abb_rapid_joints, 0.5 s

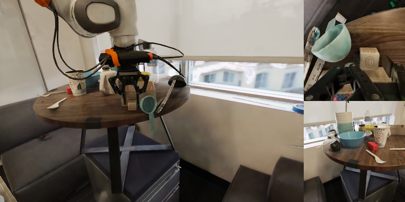R joints 0 -7 -26 -131 -4 125 -58, 449 -222 32, 1 0 -100, -58 82 0, 43. Camera 71 -588 231, 75 55 -36, 57 -82 -5
MoveAbsJ [0.1,-7.0,-25.9,-130.9,-3.6,125.4,-57.8], vmax, fine, tool0;
g_MoveTo 42.9;

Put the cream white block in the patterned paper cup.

MoveAbsJ [0.0,-7.0,-25.7,-130.9,-3.6,125.4,-57.8], vmax, fine, tool0;
g_MoveTo 2.8;
